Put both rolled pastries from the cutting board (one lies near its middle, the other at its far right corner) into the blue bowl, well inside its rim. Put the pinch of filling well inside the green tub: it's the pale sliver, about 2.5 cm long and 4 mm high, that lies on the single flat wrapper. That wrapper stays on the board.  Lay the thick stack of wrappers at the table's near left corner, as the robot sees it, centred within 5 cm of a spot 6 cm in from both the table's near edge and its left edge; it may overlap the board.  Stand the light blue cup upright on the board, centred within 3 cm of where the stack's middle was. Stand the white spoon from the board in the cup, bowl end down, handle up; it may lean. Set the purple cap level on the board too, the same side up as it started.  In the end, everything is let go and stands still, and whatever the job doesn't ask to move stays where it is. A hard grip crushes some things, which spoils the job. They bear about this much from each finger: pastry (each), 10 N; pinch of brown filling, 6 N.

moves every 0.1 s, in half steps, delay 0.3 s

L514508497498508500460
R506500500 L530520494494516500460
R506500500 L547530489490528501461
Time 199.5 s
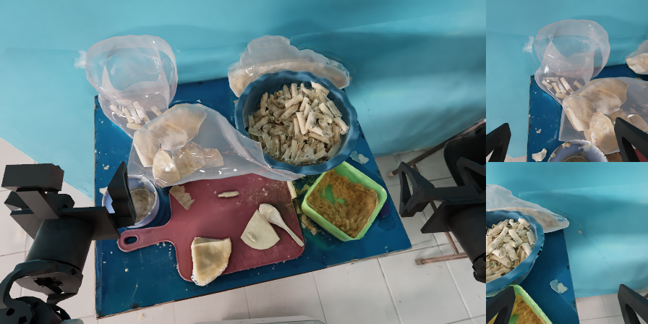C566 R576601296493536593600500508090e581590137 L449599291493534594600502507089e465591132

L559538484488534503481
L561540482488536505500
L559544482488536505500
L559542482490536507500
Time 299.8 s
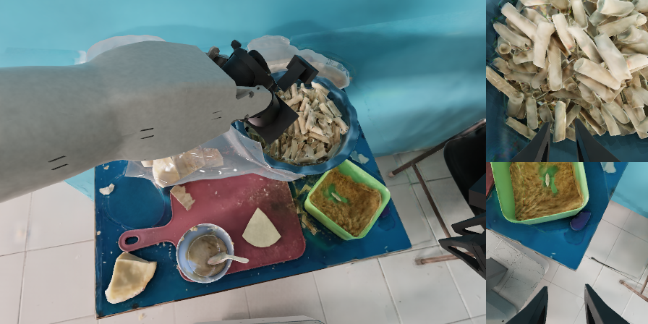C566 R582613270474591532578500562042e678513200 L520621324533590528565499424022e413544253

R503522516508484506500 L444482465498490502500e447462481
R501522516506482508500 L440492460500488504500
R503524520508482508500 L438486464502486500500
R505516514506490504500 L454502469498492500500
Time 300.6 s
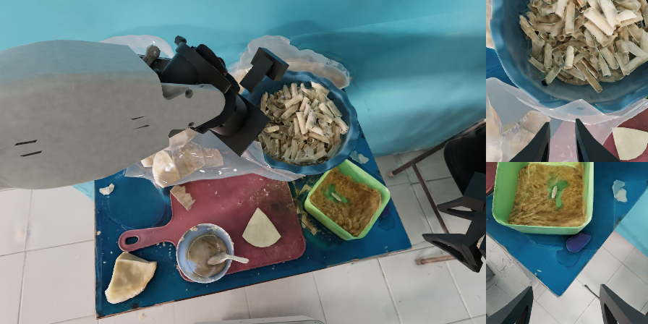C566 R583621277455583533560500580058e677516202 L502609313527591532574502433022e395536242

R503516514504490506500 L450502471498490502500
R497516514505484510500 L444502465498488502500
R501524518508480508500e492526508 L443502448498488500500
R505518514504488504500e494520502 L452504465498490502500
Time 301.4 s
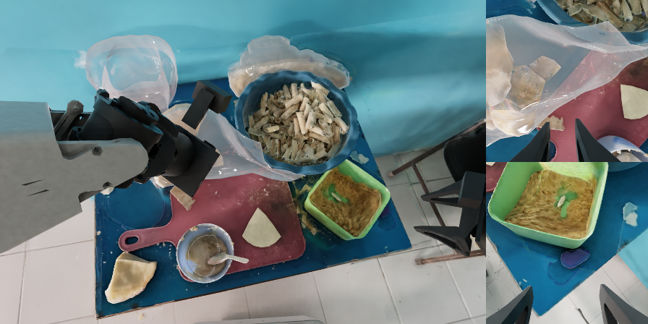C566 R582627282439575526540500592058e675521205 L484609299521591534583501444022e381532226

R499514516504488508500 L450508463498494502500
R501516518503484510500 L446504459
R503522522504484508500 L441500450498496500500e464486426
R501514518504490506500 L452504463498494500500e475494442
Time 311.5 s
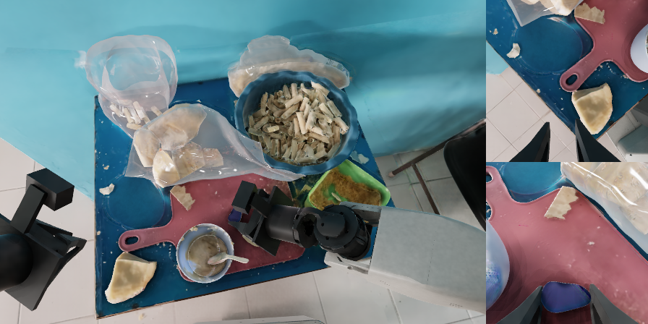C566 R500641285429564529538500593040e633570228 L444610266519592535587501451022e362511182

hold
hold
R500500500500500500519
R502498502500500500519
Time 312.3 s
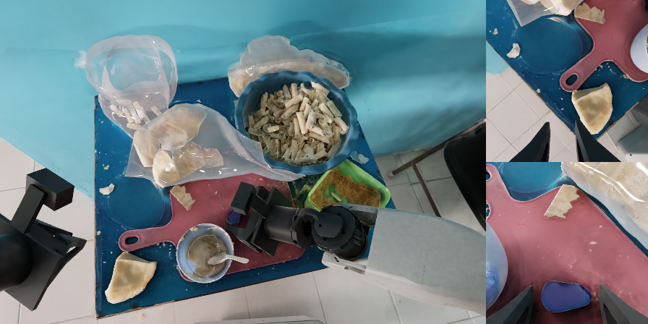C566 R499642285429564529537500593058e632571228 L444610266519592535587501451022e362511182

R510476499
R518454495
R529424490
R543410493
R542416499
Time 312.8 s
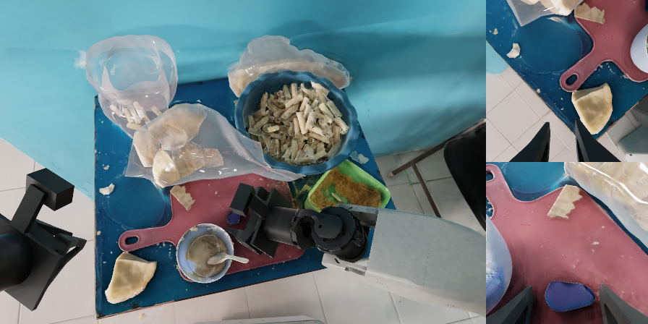C566 R499640283429564528536501593058e634570228 L444610266519592535587501451022e362511182

R532430502e537474484
R518466501e519490487
R506490496
R499504488
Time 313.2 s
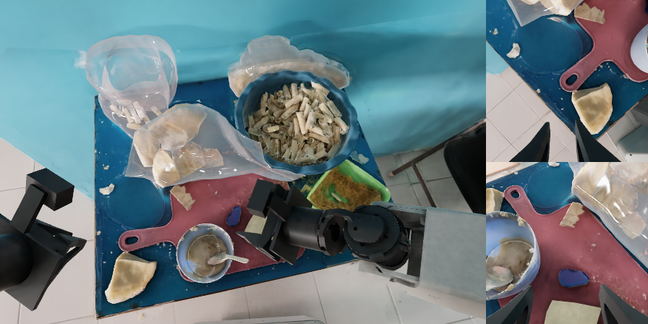C566 R507623281429564528536500593058e642564226 L444610266519592535587501451022e362511182

R500502494
hold
hold
hold
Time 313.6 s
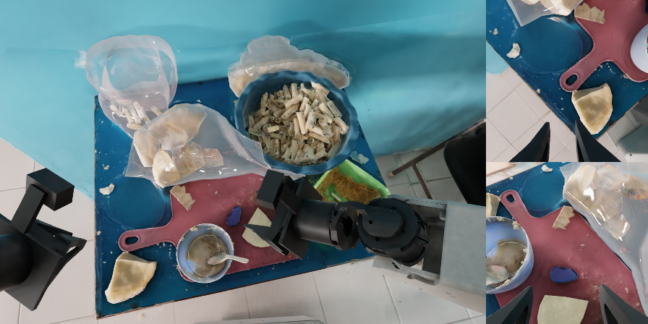C566 R508621282429564529538500593058e644562225 L444610266519592535587501451022e362511182

hold
hold
hold
hold
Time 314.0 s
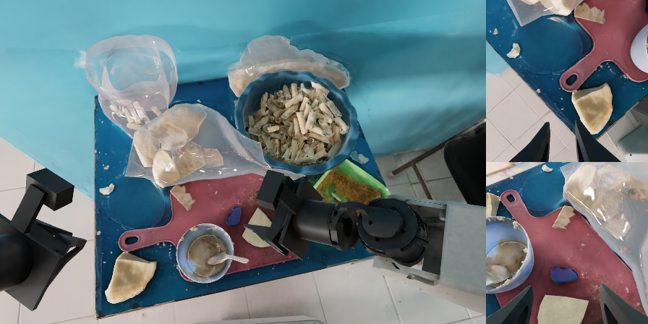C566 R508621282429564529537500593058e644563224 L444610266519592535587501451022e362511182

hold
hold
hold
hold
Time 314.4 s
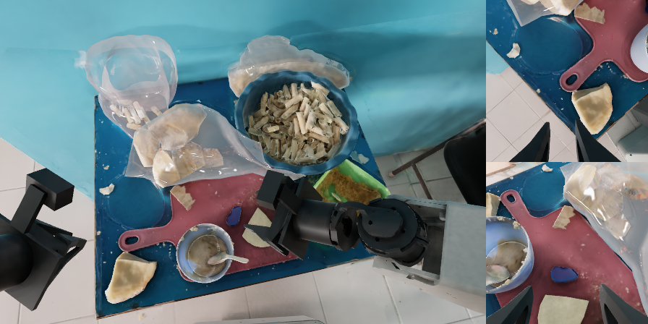C566 R508621282429564529537500593058e644563224 L444610266519592535587501451022e362511182

hold
hold
hold
hold
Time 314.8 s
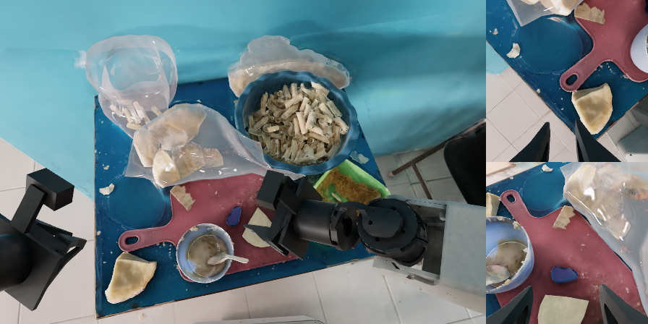C566 R508621282429564529537500593058e644563224 L444610266519592535587501451022e362511182

done
